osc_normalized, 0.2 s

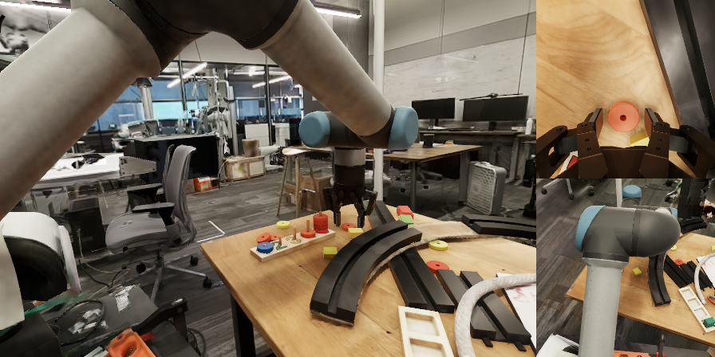R 736 209 21, -1 0 -100, 36 -93 0, 47. Camera 162 -228 302, 58 79 -22, 80 -60 -5

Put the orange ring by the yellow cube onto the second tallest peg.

[-0.003, 0.001, 0.018, 0.000, 0.000, 0.000, -0.11]
